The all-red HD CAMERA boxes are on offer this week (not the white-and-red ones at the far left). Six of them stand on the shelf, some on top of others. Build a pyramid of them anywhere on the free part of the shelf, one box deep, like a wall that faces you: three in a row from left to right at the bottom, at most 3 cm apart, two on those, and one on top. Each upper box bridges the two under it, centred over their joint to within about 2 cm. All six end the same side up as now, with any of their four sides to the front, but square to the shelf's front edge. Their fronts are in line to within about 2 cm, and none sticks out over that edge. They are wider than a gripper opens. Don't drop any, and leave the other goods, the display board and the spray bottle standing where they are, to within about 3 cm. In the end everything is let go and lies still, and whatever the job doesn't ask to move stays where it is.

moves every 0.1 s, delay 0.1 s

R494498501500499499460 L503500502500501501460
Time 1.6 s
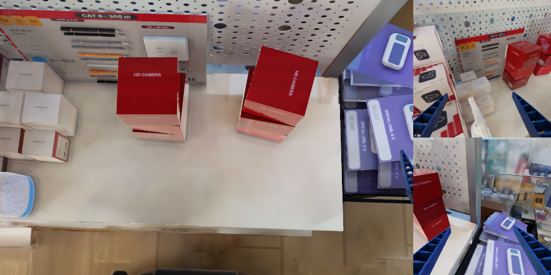C579 R596698283467525591593496535101e577683168 L389673262539529587591502459101e403680161

R489496502499498498460 L506501505500502501460
R486495503499497498463 L508501507499503502462e492488491
R486494503499497498482 L508501507499503502481e489483487
R486495503499497498493 L509503504498504502492
R487495502499496498500 L509502505499504501500
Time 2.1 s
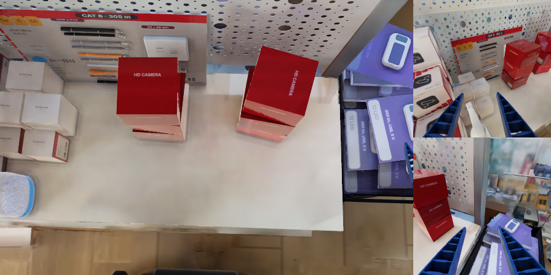C579 R590696284464527589592494539051e578683167 L392673264541531586590504456052e400676159

R487495502499497498500 L509501506500503501500e492489494
R487495503499497498500 L509501506500503502500e492487493
R486495503499496498500 L509504504498504502500
R486495503499496498500 L509502506499504502500
R485495503499496497500 L509501507500504502500
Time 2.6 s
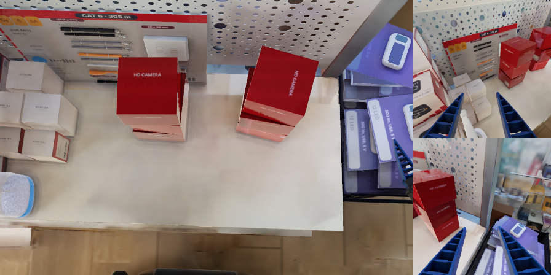C579 R584694286460530587589492544051e580682168 L396674267545533583587505450051e396672158

R485495503499496497500 L509500507500504502500e491491500
R485494503499496497500 L509501507499504502500e489489500
R486494504500496498500 L510503505498504502500
R486495504500496498500 L509502506499504502500
R487496503499496498500 L508501506500503502500
